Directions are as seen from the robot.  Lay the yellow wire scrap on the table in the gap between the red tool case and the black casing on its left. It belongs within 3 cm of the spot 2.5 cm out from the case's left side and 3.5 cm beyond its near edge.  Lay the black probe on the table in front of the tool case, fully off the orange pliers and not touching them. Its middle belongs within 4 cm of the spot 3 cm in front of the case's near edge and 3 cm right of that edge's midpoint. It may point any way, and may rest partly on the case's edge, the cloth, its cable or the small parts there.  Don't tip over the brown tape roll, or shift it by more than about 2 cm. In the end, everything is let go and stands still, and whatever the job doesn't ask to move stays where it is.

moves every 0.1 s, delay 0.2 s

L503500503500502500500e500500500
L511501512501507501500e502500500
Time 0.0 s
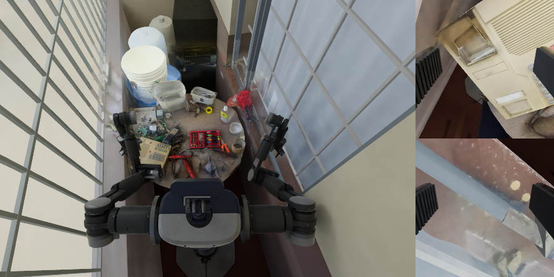C560 R599815405503600501426502567074e563783356 L385806400497600493574507567074e408781359

R498499501 L522501523503514501500e505499501
L535501532505522502500e507498502
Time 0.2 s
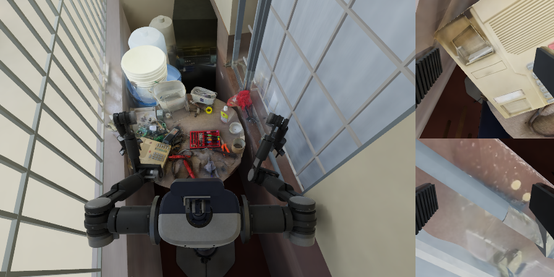C560 R599815405503600501426502567074e563783356 L387805402497600494577507564074e408781360

L549501537505527502500e508496503
L564502538505531502500e509495504
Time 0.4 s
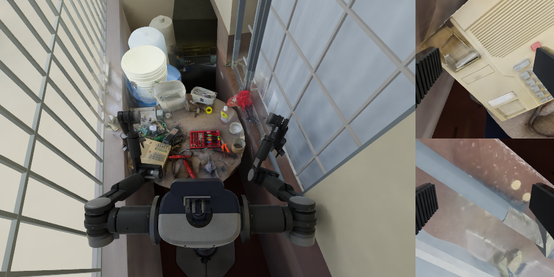C560 R599815405503600501426502567074e563783356 L391805407495600497583506555074e409780360

L577505534505535502500e511494504
L588509524503537501500e513494504
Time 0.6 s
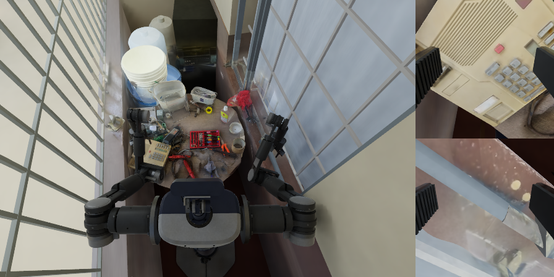C560 R599815405503600501426501567074e563783356 L405805418494600504595505531074e411779361

L596513511501537501500e514493504
L598517498500536501500e515493503
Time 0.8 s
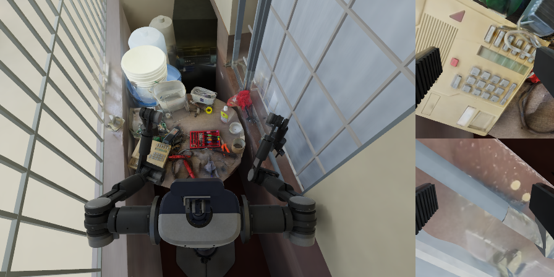C560 R599815405503600501426501567074e563783356 L419806423495600508599504511074e412778362

L595522485499535501500e515493502
L588526473497532500500e515494501
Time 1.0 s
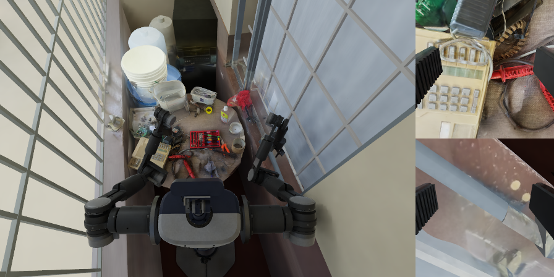C560 R599815405503600501426501567074e563783356 L444809425498599510597505478074e416776363

L577528465496529501500e515494501
L565529461496525501500e514494500
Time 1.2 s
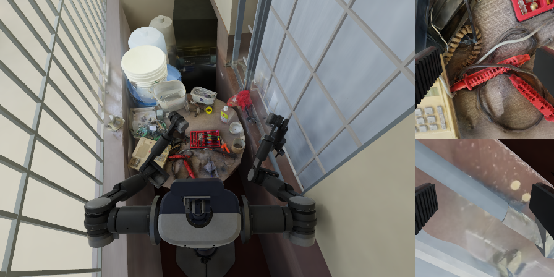C560 R599815405503600501426501567074e563783356 L459813422500600510592504460074e418774364

L551528461495520501500e512495500
L538524465495516502500e511496499
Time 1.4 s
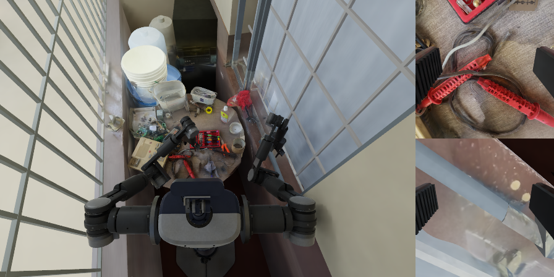C560 R599815405503600501426501567074e563783356 L474818415501600507581503442074e421773364

L526519472497512502500e509497499
L516512483498507501500e505499499
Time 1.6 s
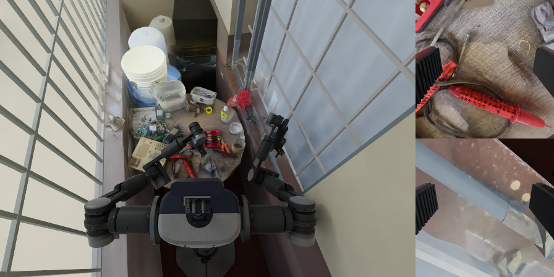C560 R599815405503600501426501567074e563783356 L485825406501600502571501429074e423772364

L506506493e502501499
L502502497
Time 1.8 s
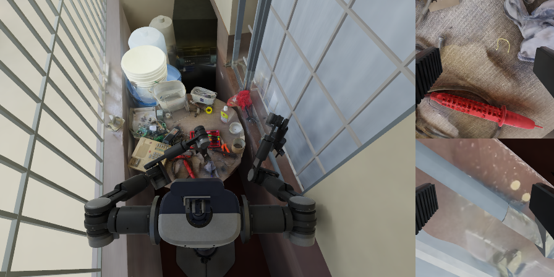C560 R599815405503600501426501567074e563783356 L489827402500600501566501425074e424771364

L501502498
L501502499
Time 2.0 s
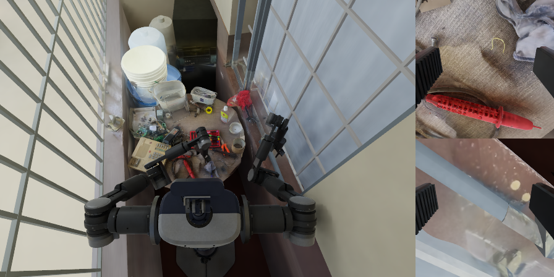C560 R599815405503600501426501567074e563783356 L489827402500600501566501425074e425771364

L501502499
L501502498
L501501499
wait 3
L501504497500500500460
L502507495500501500460
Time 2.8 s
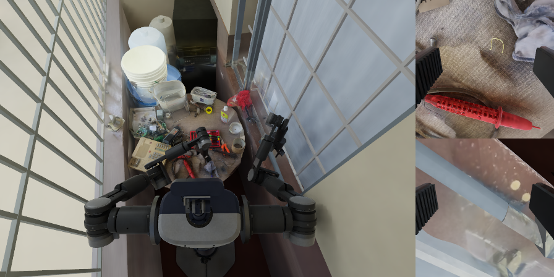C560 R599815405503600501426501567074e563783356 L489827402500600500566501425074e425771364

L502509494500501500461
L502508494500500500480
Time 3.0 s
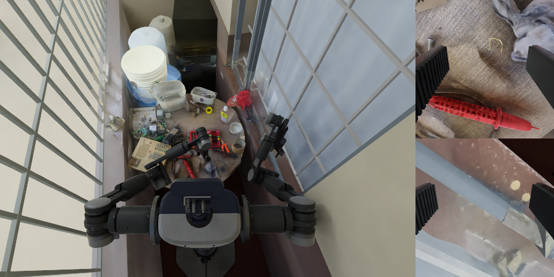C560 R599815405503600501426501567074e563783356 L490829401500600500566500425045e425772364

L501505496
L501506498e494500502
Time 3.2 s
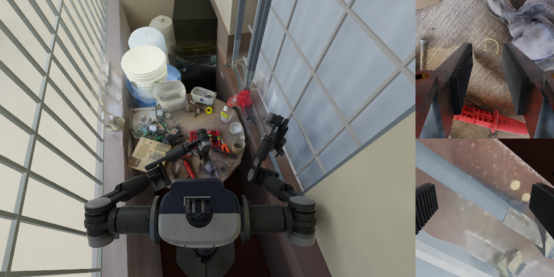C560 R599815405503600501426501567074e563783356 L491830400500600500565500424024e425773363

L500507499e494500503
L498506501
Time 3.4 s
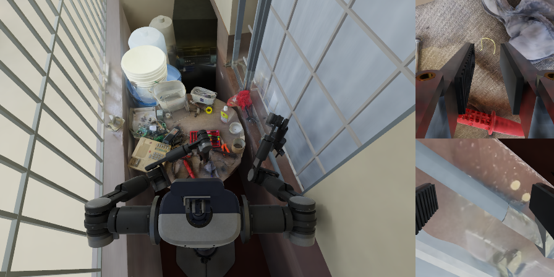C560 R599815405503600501426501567074e563783356 L492831398501600500565499424023e425773363

L499506501
L500506500
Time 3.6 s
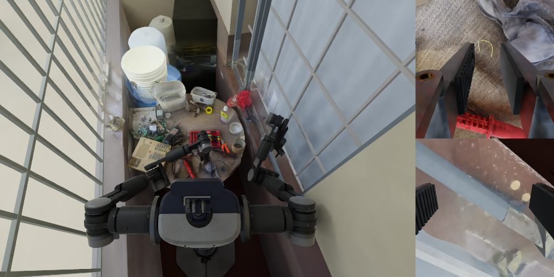C560 R599815405503600501426501567074e563783356 L491832399501600500565500424023e424773363

L499506500
L499504500
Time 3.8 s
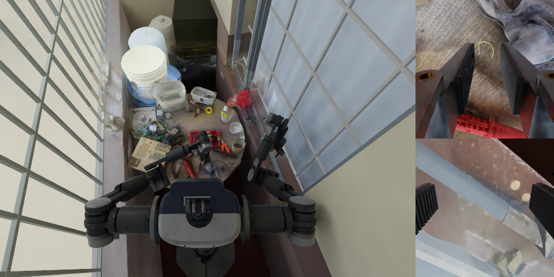C560 R599815405503600501426501567074e563783356 L492833399501600500566500424023e424773363

L499504500
L500503500
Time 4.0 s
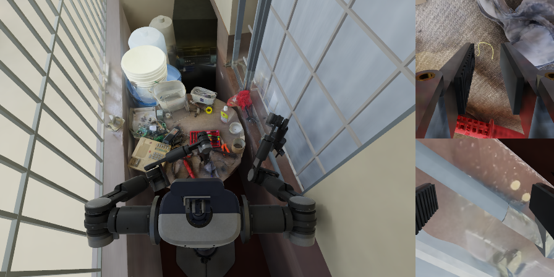C560 R599815405503600501426501567074e563783356 L492834399501600500566500425023e424774363

L500503500
L500503500
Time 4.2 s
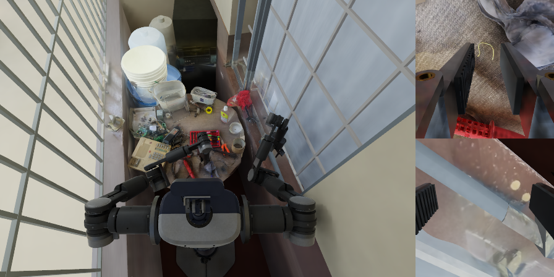C560 R599815405503600501426501567074e563783356 L491835399501600500566500425023e424774363

L500503500
L500503500
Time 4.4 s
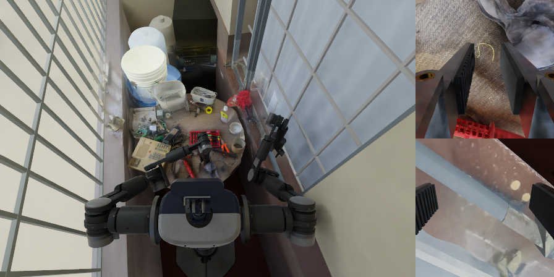C560 R599815405503600501426501567074e563783356 L492836399501600500566500425023e424774363

L499503500
L499503500
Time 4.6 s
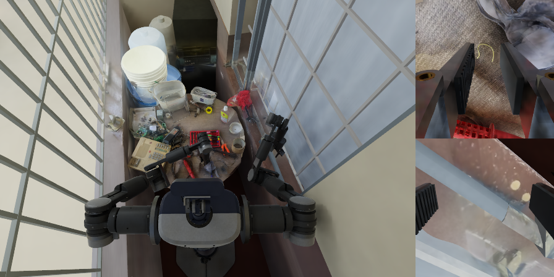C560 R599815405503600501426501567074e563783356 L492836399501600500566500425023e424774363

L500503500
L500503500
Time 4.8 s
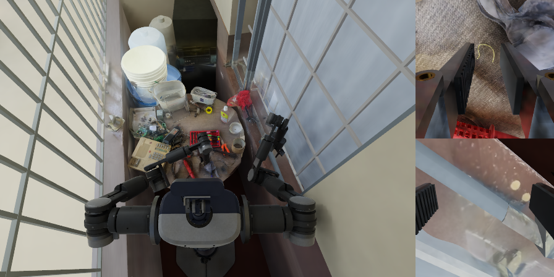C560 R599815405503600501426501567074e563783356 L491837399501600500566500425023e424774362

L500503500
L500502500
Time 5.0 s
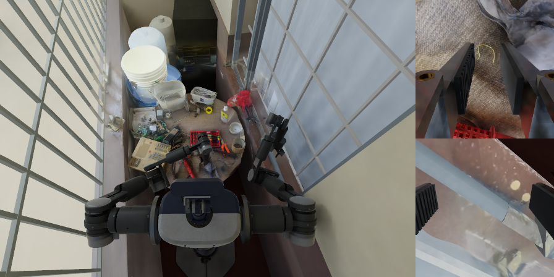C560 R599815405503600501426501567074e563783356 L492837399501600500566500425023e423775362

L499502500
L499503500
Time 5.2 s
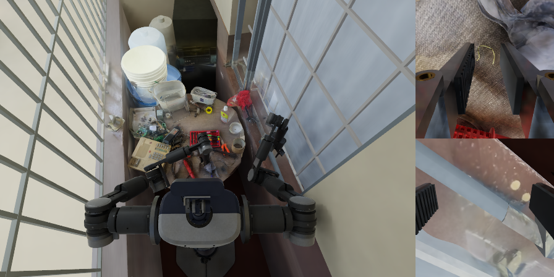C560 R599815405503600501426501567074e563783356 L492838399501600500566500425023e423775362

L500502500
hold
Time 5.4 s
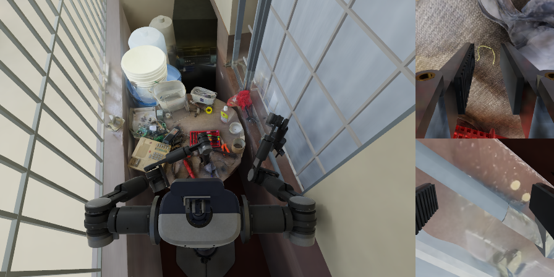C560 R599815405503600501426501567074e563783356 L492838399501600500566500425023e423775362

hold
hold
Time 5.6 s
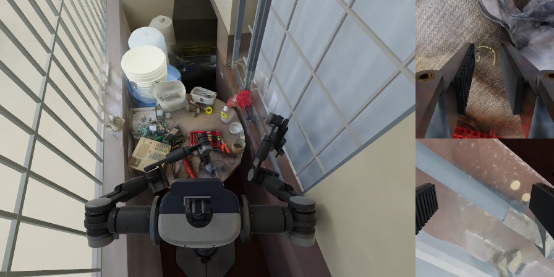C560 R599815405503600501426501567074e563783356 L491838399501600500566500425023e423775362

hold
L499501500
L499502500
L499502500
L499502499
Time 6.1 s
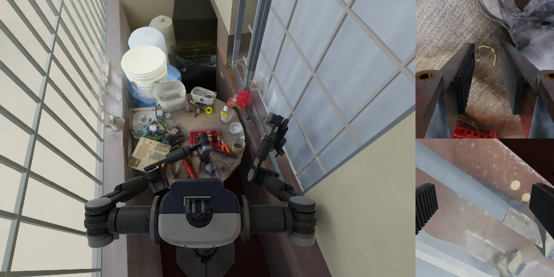C560 R599815405503600501426501567074e563783356 L491839399501600500566500425023e423775362

L499502499
L499502500
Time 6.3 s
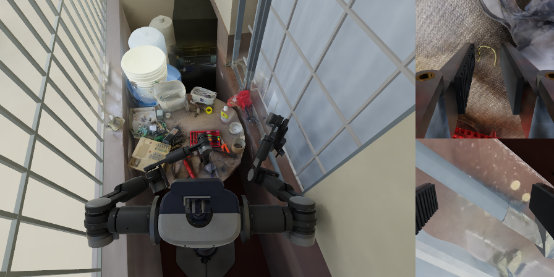C560 R599815405503600501426501567074e563783356 L491839399500600500566500425023e423775362

L499503500
L499503500
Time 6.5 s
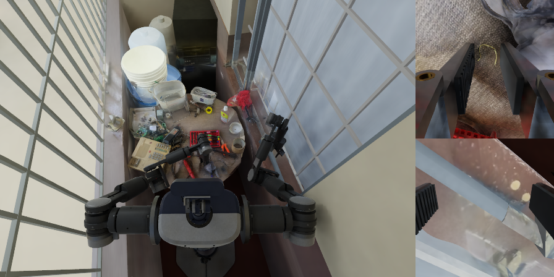C560 R599815405503600501426501567074e563783356 L491840399500600500566500425023e423776362

hold
L500502500e502505495
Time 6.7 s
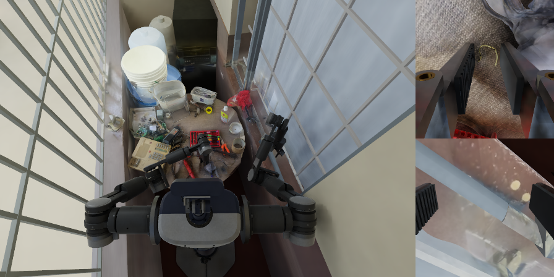C560 R599815405503600501426501567074e563783356 L491840399500600500566500425023e423776362

L500502500e502505495
L501503498
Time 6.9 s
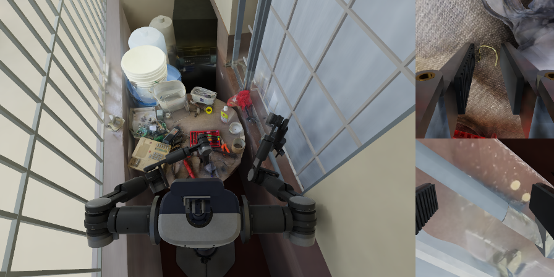C560 R599815405503600501426501567074e563783356 L491840399500600501565500424023e423776361

L500500500
L500500500
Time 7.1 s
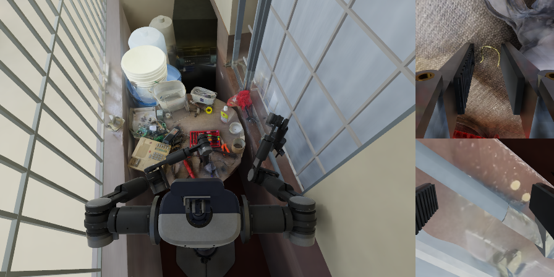C560 R599815405503600501426501567074e563783356 L490840399500600501565501424023e423777361

L500500499
L499499499
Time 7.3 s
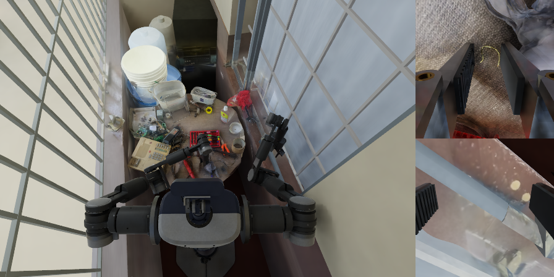C560 R599815405503600501426501567074e563783356 L490840399500600501565500424023e423777361

hold
L500500500500500500495
L500500500500500500495
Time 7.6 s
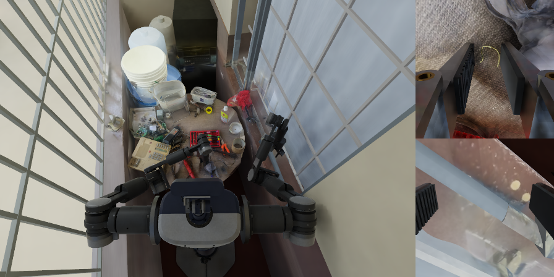C560 R599815405503600501426501567074e563783356 L490840399500600501565500424023e423777361

L500500500500500500495
L500500500500500500495
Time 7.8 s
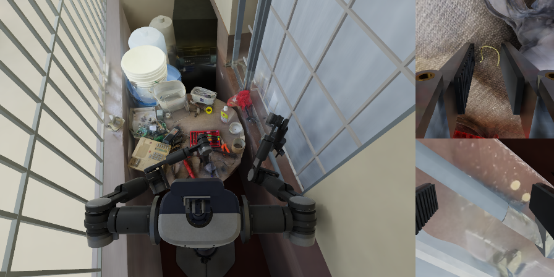C560 R599815405503600501426501567074e563783356 L491840399500600501565500424021e423777361

L500500500500500500495
L500500500500500500495
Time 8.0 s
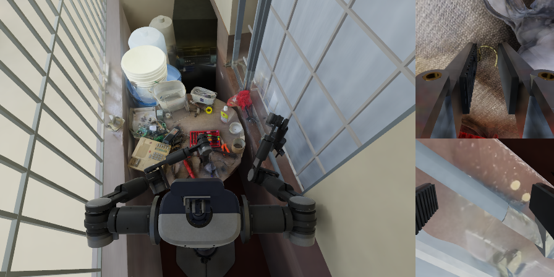C560 R599815405503600501426501567074e563783356 L491840399500600501565500424018e423777361

L500500500500500500495
L500500500500500500495
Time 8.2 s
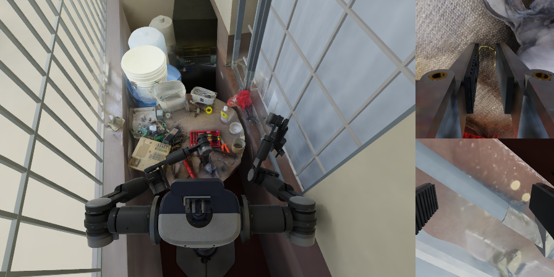C560 R599815405503600501426501567074e563783356 L491840399501600501565500424014e423777361

L500500500500500500495
L500500500500500500495
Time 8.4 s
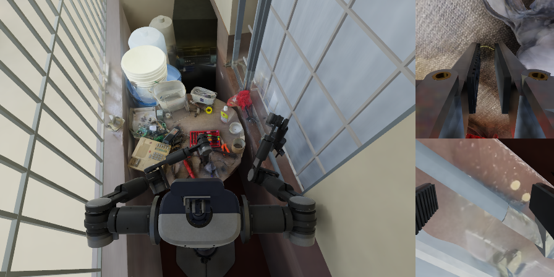C560 R599815405503600501426501567074e563783356 L491840399501600501565500424012e423777361

L500500500500500500495
L500500500500500500495
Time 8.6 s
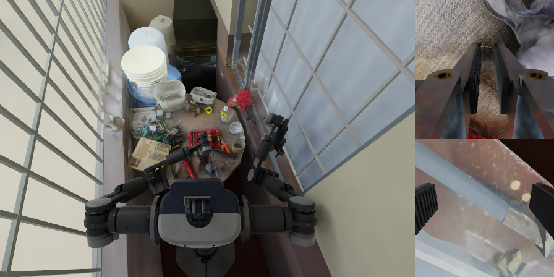C560 R599815405503600501426501567074e563783356 L491840399501600501565500424011e423777361

L500496500500500500509
L500493500
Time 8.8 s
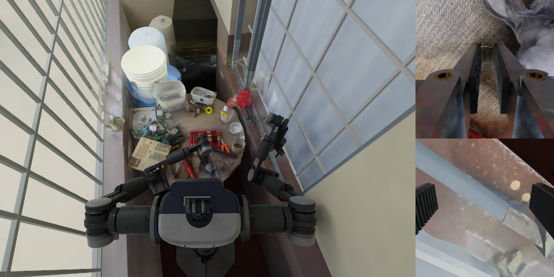C560 R599815405503600501426501567074e563783356 L491840399501600501565500424011e423777361

L499489503
L499485505
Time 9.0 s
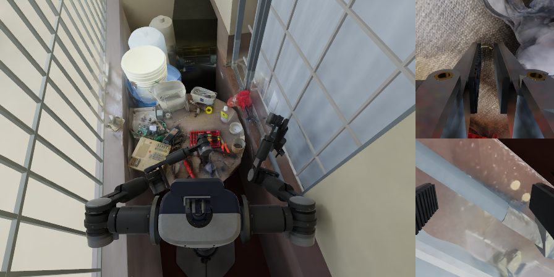C560 R599815405503600501426501567074e563783356 L490840399500600500565500424011e423777361

L498484508
L496484511
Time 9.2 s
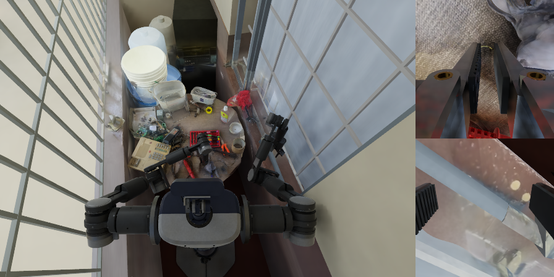C560 R599815405503600501426501567074e563783356 L489837400500600500565500424011e423775362

L497490507
L500497503
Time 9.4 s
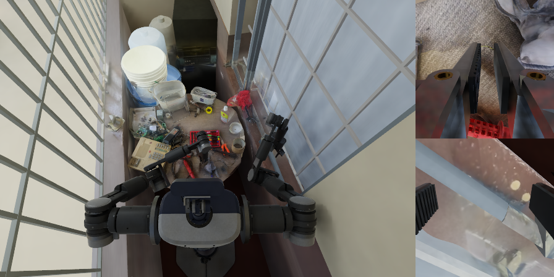C560 R599815405503600501426501567074e563783356 L489835401500600500565500424011e423774363

hold
hold
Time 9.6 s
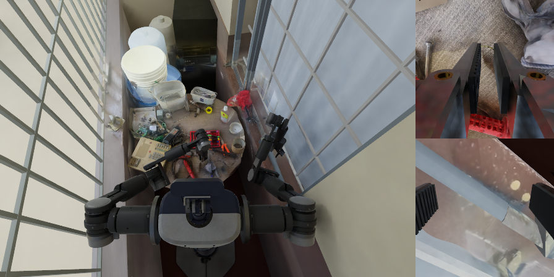C560 R599815405503600501426501567074e563783356 L489833402500600501565501424011e423773364

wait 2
L498499506500504500500
L495499511500507500500
L494499514500507500500
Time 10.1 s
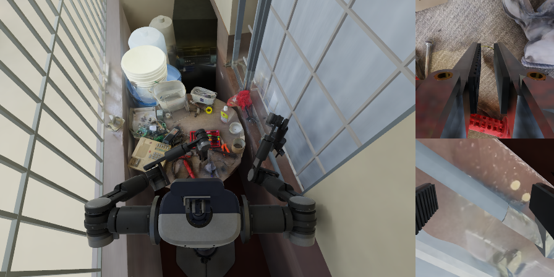C560 R599815405503600501426501567074e563783356 L489833402500600500564500423011e423773364

L493500514500507500500
L493500515501507500500
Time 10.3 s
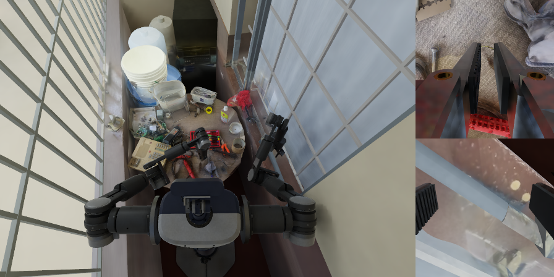C560 R599815405503600501426501567074e563783356 L488833405500600500558500419011e422771365

L493500515501507500500
L493499514500507500500
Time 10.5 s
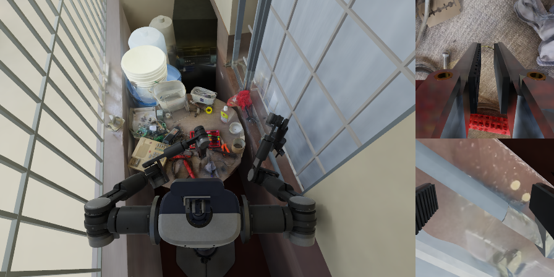C560 R599815405503600501426501567074e563783356 L487833408501600501554500416011e421770367

L494499514500507500500
L495499511500505501500
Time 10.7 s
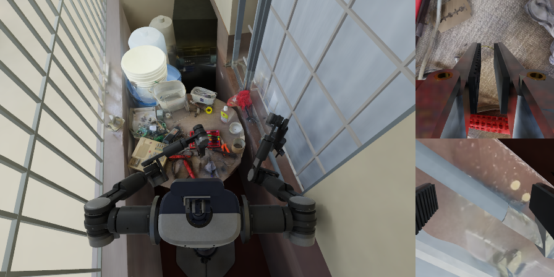C560 R599815405503600501426501567074e563783356 L485833411501600500549500413011e420768368

L494500510500506501500
L493500511500507500500
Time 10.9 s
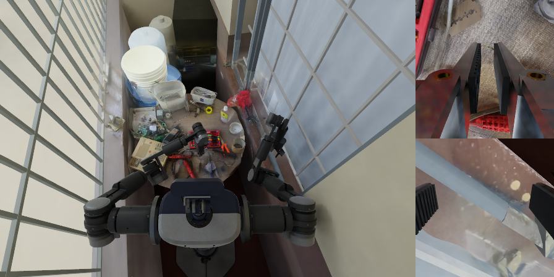C560 R599815405503600501426501567074e563783356 L484833413500600500545500411011e420766369

L492499513500507500500
L491499514500507500500
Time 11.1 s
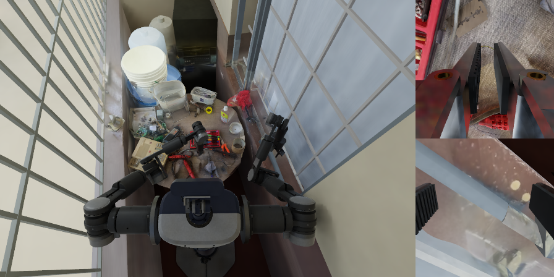C560 R599815405503600501426501567074e563783356 L483833415500600500540500408011e419765370

L494499510501505500500
L492500508501503500500
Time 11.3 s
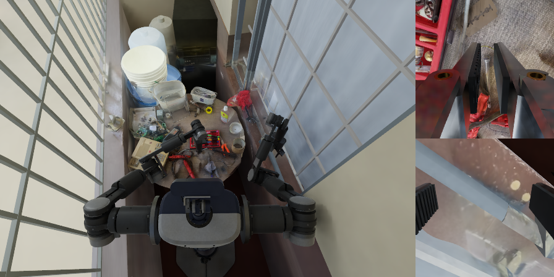C560 R599815405503600501426501567074e563783356 L482833417500600500535500406011e418764371

L490500508500503500500
L488500510500503500500
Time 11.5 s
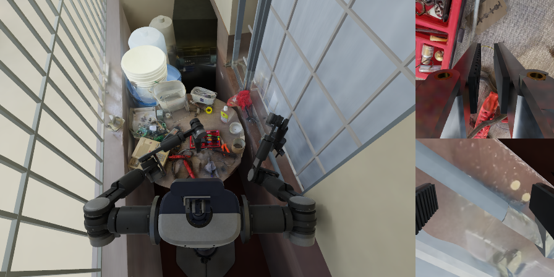C560 R599815405503600501426501567074e563783356 L481833419500600500533500405011e417763371

L489500511500503500500
L489500511
